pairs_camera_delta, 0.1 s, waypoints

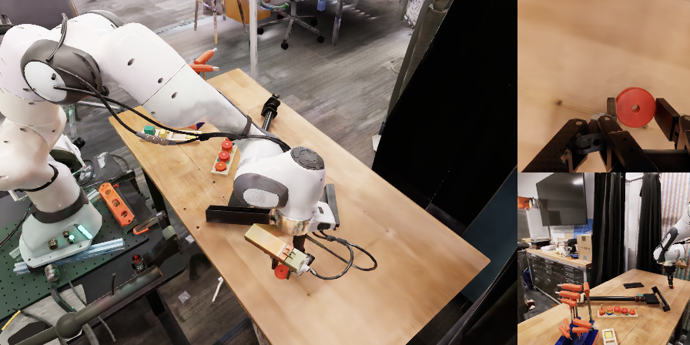R 58 239 901, -11 80 60, -80 -42 42, 36. Camera 862, 0 -69 -73

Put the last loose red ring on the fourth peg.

position x=-16 y=-55 z=-33 rotation rx=+0.1 ry=-0.3 rz=+0.4 grip=-35
